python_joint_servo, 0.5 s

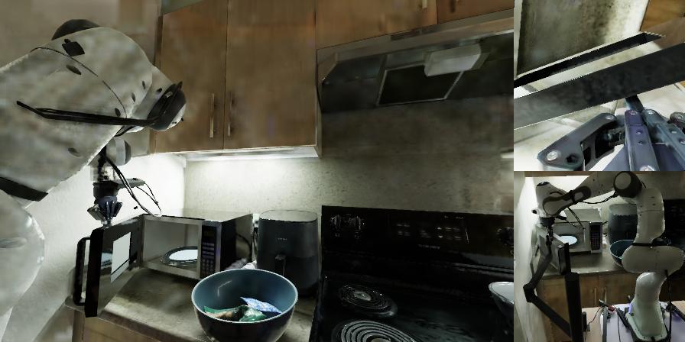R joints -4 33 61 -99 -38 117 -34, 460 479 262, 10 2 -99, -96 -25 -10, 0. Camera -44 -309 423, 92 37 7, 37 -93 2
arm.servo_j([-0.066, 0.572, 1.070, -1.736, -0.657, 2.039, -0.601])
arm.gripper.move(0.000)

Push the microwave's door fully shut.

arm.servo_j([-0.232, 0.528, 1.071, -1.786, -0.635, 2.113, -0.750])
